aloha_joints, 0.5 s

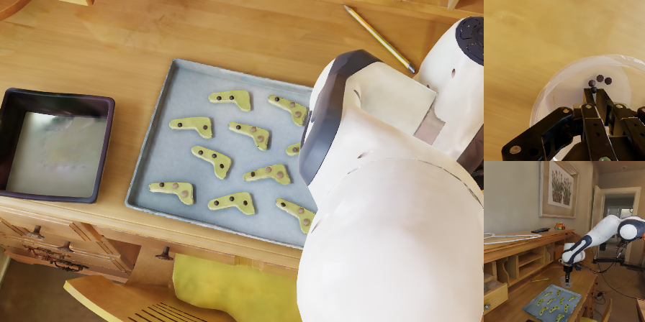R joints -9 47 -12 -91 15 136 -42, 654 -217 15, 0 3 -100, -26 97 3, 6. Camera 323 -14 843, 36 3 -93, 8 -100 0
[-0.156, 0.817, -0.202, -1.585, 0.266, 2.375, -0.733, 0.07]

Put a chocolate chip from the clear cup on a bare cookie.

[-0.152, 0.809, -0.203, -1.598, 0.262, 2.371, -0.737, 0.00]
